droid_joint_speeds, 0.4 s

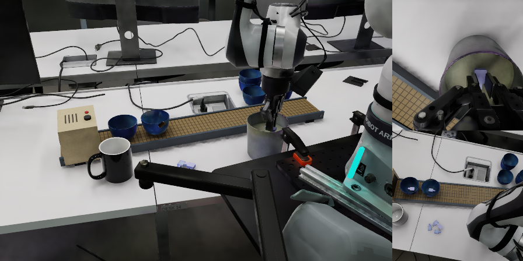R joints 6 37 2 -145 40 182 -68, 395 -5 94, -1 0 -100, -59 81 0, 16. Camera -384 528 667, 79 -30 -54, -36 -93 0

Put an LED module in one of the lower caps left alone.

[-0.02, 0.03, 0.02, 0.02, 0.00, 0.02, 0.00, 1.00]
